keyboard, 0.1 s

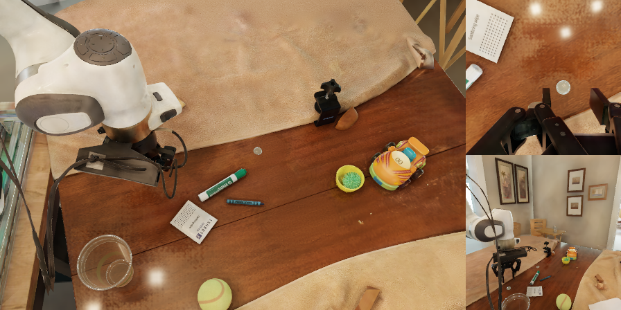R -177 716 337, -2 100 -5, -98 -1 19, 46. Camera 785, 0 89 46, 100 0 0

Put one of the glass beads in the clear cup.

> f2 w2 x1
